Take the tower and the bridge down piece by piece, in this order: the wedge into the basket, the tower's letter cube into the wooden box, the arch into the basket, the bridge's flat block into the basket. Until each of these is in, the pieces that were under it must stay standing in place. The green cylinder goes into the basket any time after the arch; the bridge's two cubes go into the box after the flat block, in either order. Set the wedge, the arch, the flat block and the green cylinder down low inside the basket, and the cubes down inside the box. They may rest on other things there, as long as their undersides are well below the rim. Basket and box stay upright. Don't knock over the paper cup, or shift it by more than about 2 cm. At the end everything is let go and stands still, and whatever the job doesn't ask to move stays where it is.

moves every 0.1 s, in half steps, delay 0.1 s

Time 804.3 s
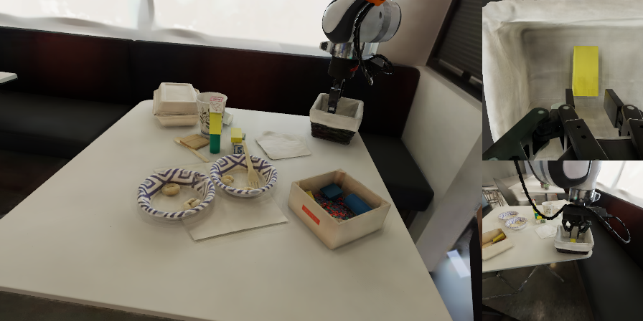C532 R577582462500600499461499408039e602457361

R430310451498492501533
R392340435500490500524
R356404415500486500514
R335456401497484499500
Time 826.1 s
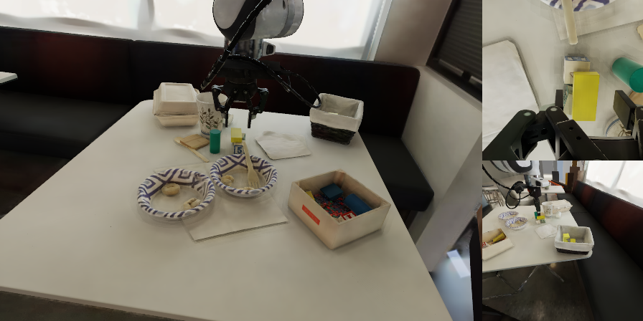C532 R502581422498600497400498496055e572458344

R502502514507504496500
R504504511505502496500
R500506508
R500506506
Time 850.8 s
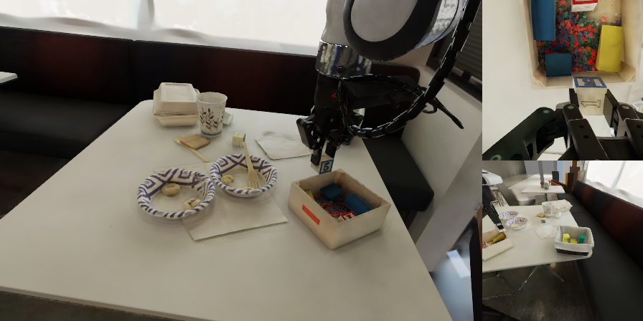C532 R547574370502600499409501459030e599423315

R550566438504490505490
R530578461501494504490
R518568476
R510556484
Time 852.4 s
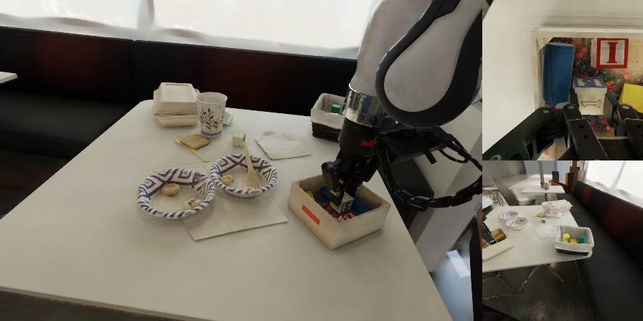C532 R555588360499600500411499454030e593426318

R499494498
hold
hold
hold
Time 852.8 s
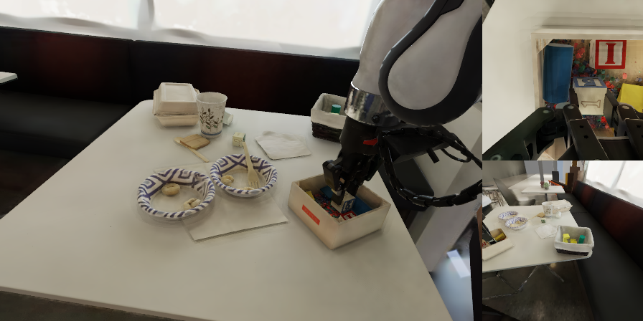C532 R555587360499600500411499454030e594425317

hold
hold
R500502500499500498514
R500502500499500498509
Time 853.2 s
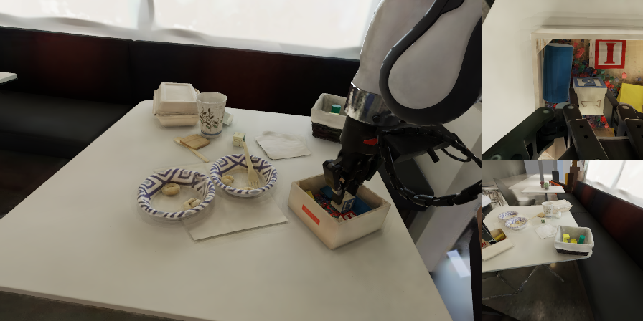C532 R555587360499600500411499454030e595425317

R501482502499500496509
R501464502496498495500
R480436529497490497500
R456412560499482498500
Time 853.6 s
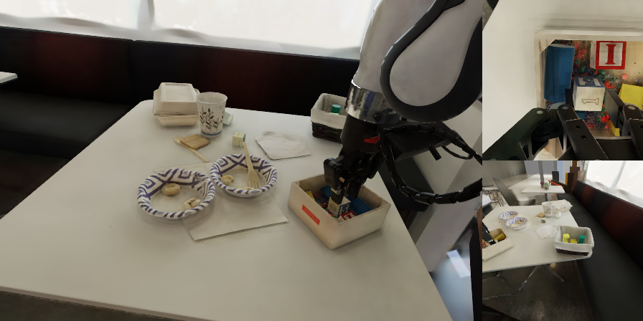C532 R556586360500600499412499452038e596425316

R422424606502468499524
R401448640502456499524
R391478662501450497520
R387506676501446496510
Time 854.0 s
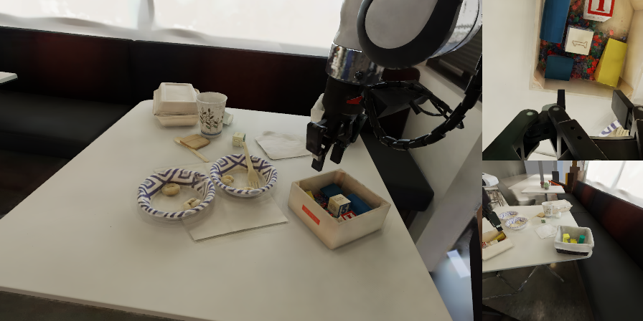C532 R545573372497600501420498439057e599423315

R382528679498446492500
R374540680496444493500
R368544680496444493500
R363544679496444495500
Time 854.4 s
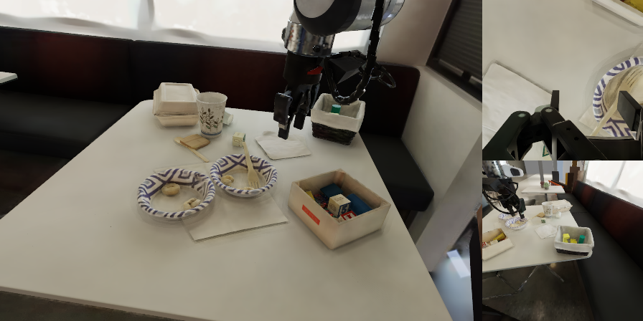C532 R530570396498600502440500420062e589431325

R368554675497446497500
R371564670499450498500
R396584642501460497500
R416602614502470499500
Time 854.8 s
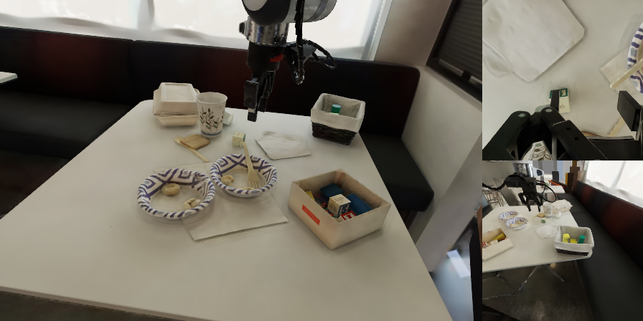C532 R512572419497600502463500407062e579445338

R453602565498482494500
R482594529493490492500
R495568510493496492500
R498542507496498493500
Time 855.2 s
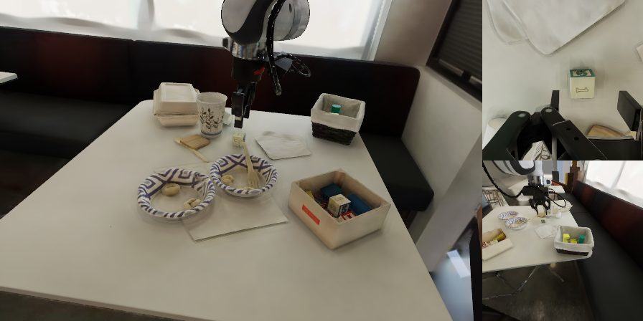C532 R506582428497600501472500404062e573459347

R498526507498498494500
R498520507
R499522504
R501524504
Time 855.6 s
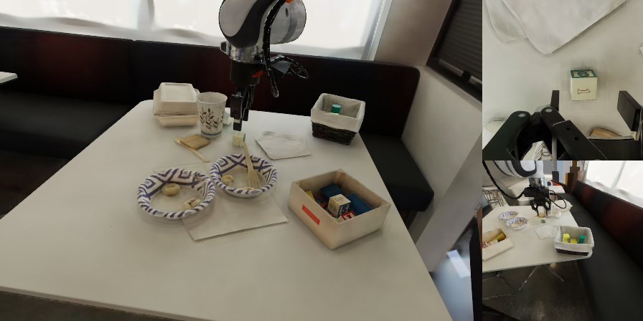C532 R505584428498600500472499404062e573461348

R501524504
R502520506
R501512504
R501504504
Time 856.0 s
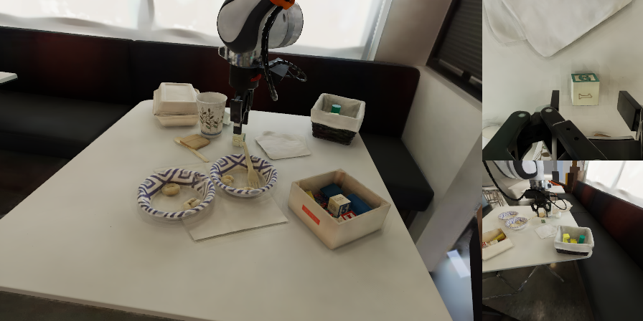C532 R506587429500600499473499404062e572463348

R501496502
R500492500
R499494498
R501496496
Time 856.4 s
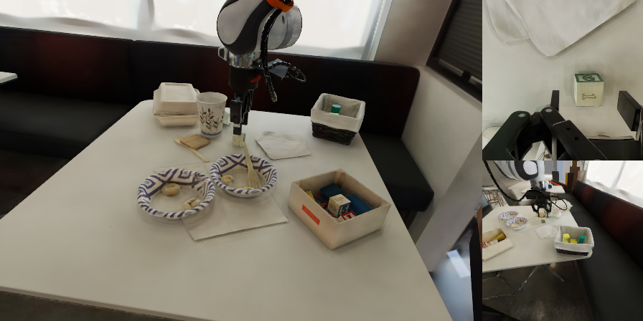C532 R505587430500600499473499404062e572464349

R503498495
R503498495
R503498495
R503498495
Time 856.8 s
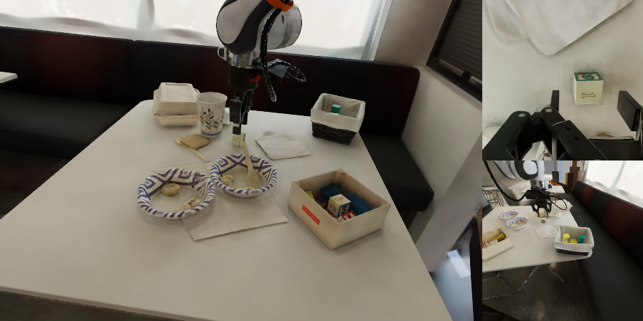C532 R505587429500600499473499404062e572464349

R503498495
R499512498501498502500
R494526502503494503500
R496536499503492501500
R495546497500490500500
R494540502501492502500
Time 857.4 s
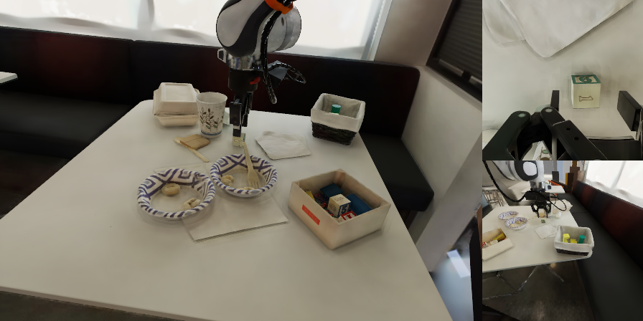C532 R505588428500600499473499404062e572465349

R494530506503492501500
R492518513503494503500
R490510516504494505500
R488508516504494505500
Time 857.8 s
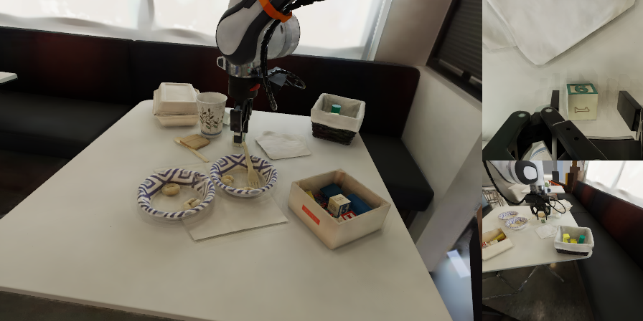C532 R506592427502600498474498403062e571466349

R488508516504494505500
R490510514503496503460
R493510511501498504460
R494508506501498502460
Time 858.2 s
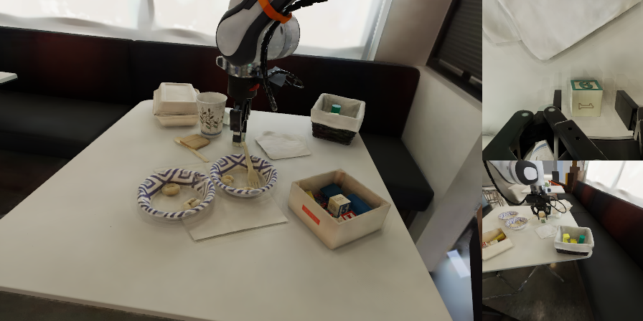C532 R505592428501600499476499403053e571467350

R497504503501500502460
R501484496497500499463
R507464487495500497470
R516412470495496497471
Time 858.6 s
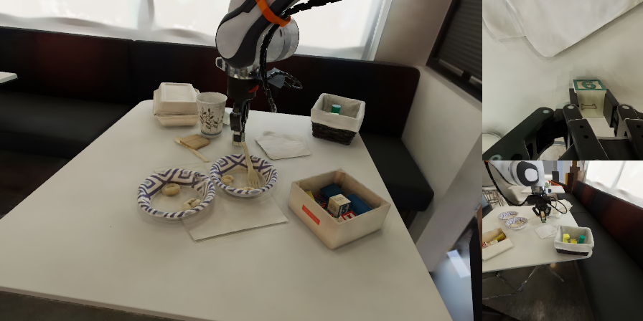C532 R505593429500600500477500403030e571468350

R527360454492490496471
R548330414495476497490
R570318375497462499490
R601362328497450499490
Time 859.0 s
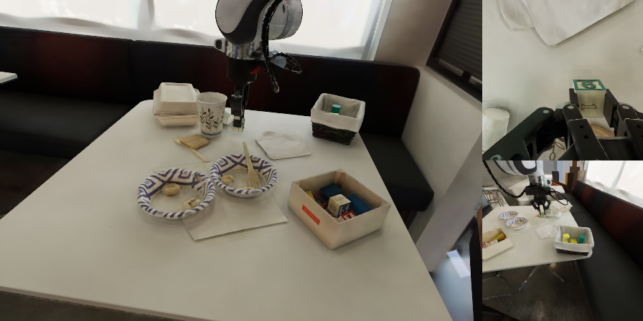C532 R504582429499600500482500402030e573462348

R626410295499440496490
R641454280499436496490
R648480276501434496490
R648488278501434496490
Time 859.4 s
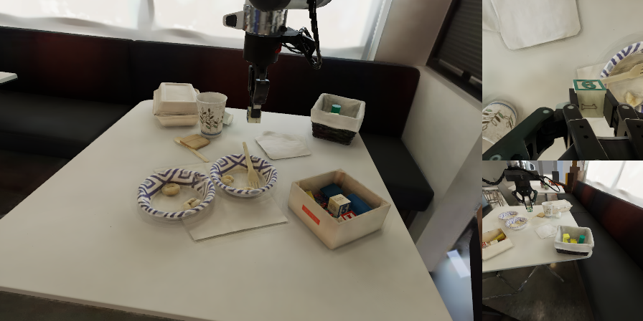C532 R514566405499600499513499401030e585438333

R648486284503434497490
R644480291504434499490
R642476298504434501490
R626490326504442501490
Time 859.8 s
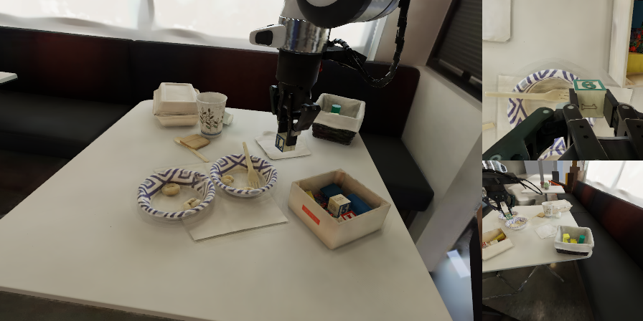C532 R528567380500600497542497409030e595427321

R609506353507452502490
R579546398506470505490
R554580433506482505490
R537594463503492503490
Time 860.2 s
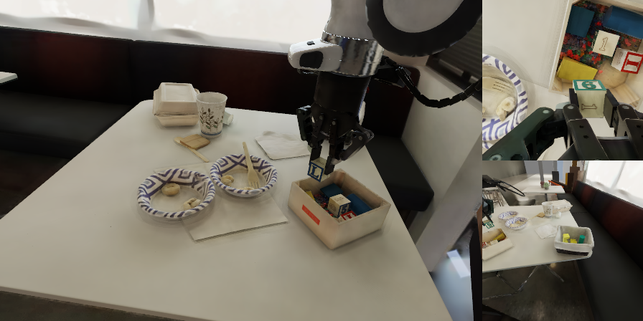C532 R542570358500600500565500424030e603421309

R523598480
R519582488499500496490
R518564490
R513536494
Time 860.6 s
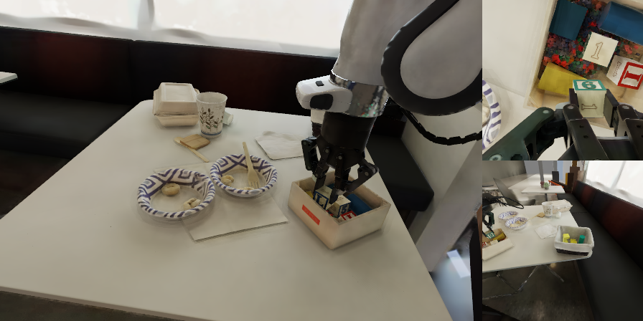C532 R546583355499600500568501427030e597424316

R507514496
R503500497
R505494496
R507494496
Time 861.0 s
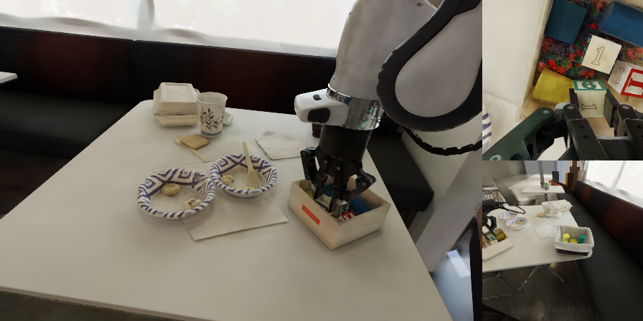C532 R546587355500600499568500427030e594426319

R509494495
R509494495
R509494495
R507494496
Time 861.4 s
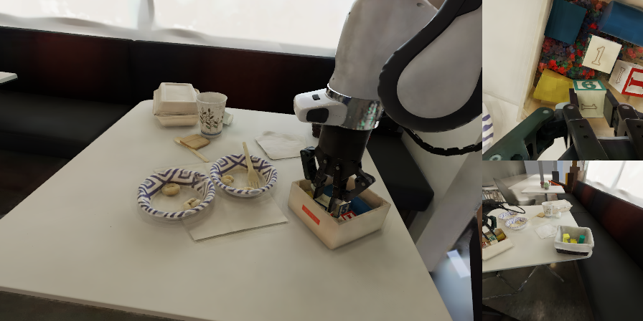C532 R546587355500600500567500426030e594426319

R507494496
R505494496
R503494497
R502496499
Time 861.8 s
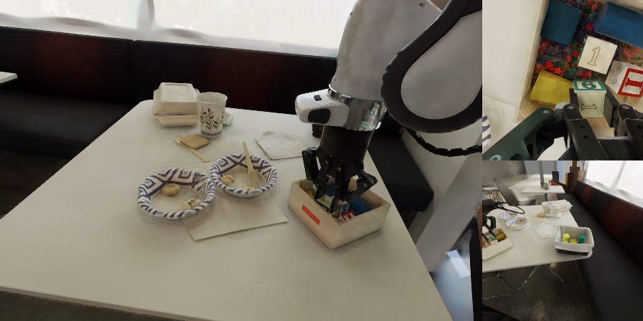C532 R547587354500600500567500426030e594426319

hold
hold
hold
hold
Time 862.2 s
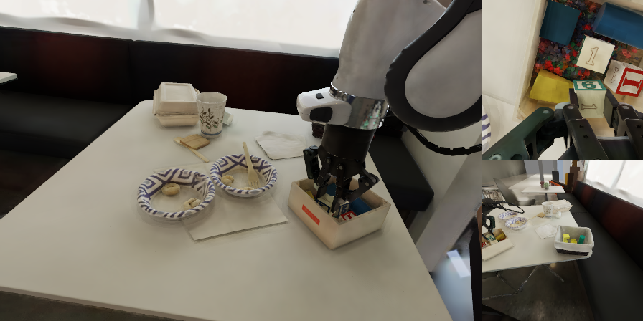C532 R547586354500600500567500426030e595426318

hold
R500502500497498499514
R500500500497498499508
R501484497497498499508
R505466496497498497500
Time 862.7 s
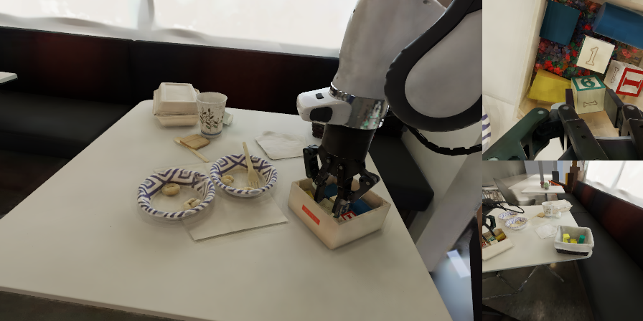C532 R547586354500600500567500426037e595425317

R505412496
R505360496
R502332499
R498320501501498504500
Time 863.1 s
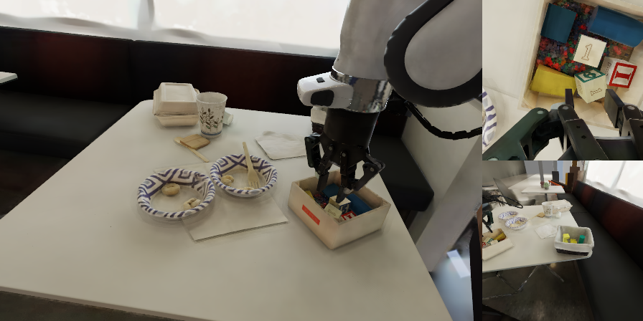C532 R547577354502600499567498426038e601422311

R499362498
R502410493
R504458486
R503490484494498500500
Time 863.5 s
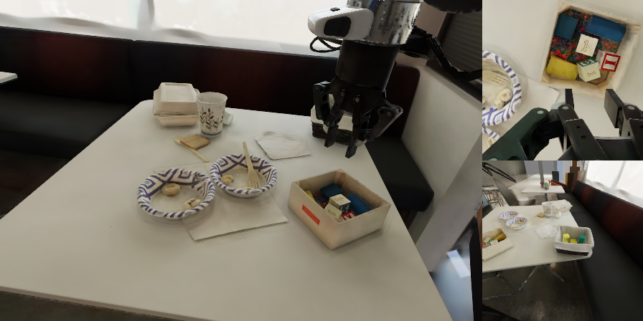C532 R546557356500600502567502426038e616418296

R501502483492498500500
R498504486492498500500
R496502489494498500500
R496502489494498500500
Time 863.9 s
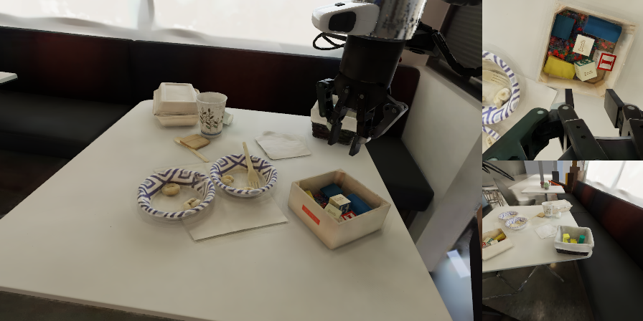C532 R547556355500600502567501425038e617417295

R495500491
R494500495
R496500499
R497498503
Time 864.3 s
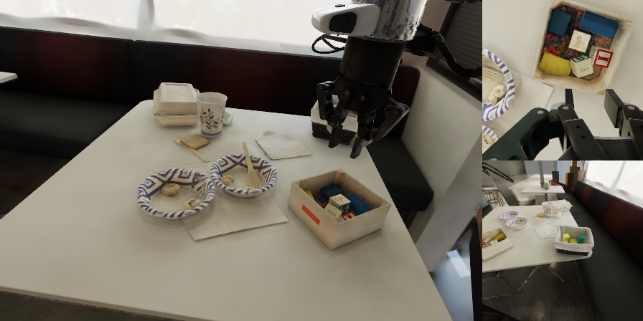C532 R547556354500600499567499426038e617417294

R497498505
R497500505
hold
hold
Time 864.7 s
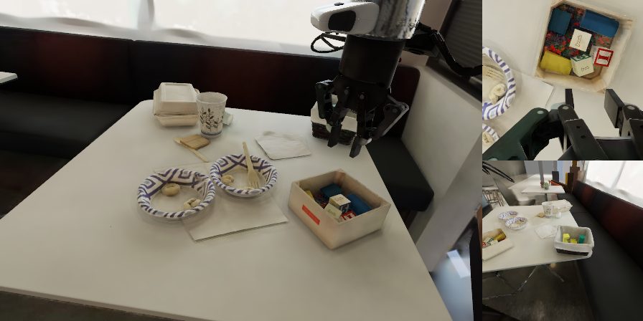C532 R547556354500600499567499426038e617417294

hold
hold
hold
hold
hold
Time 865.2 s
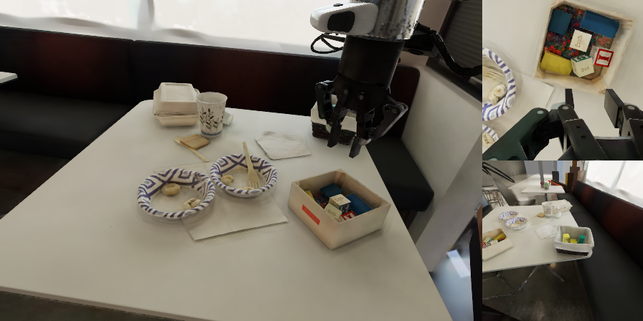C532 R547556354500600499567499426038e617417295

hold
hold
hold
hold
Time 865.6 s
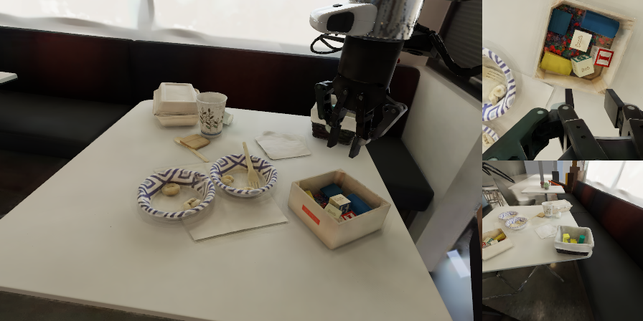C532 R547556354500600499567499426038e616417295

hold
hold
hold
hold
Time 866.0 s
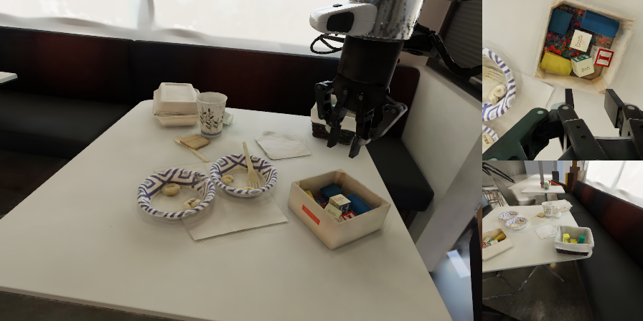C532 R547556354500600499567499426038e616417295

hold
hold
hold
hold
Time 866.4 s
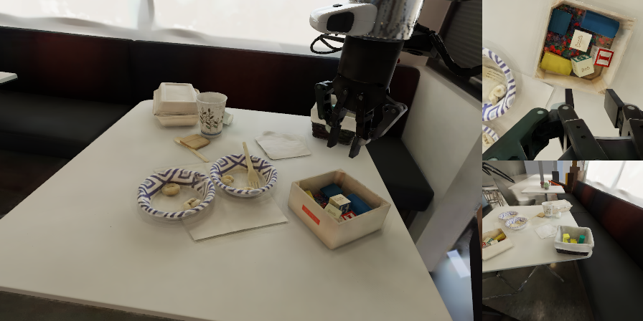C532 R547556354500600499567499426038e616417295

done
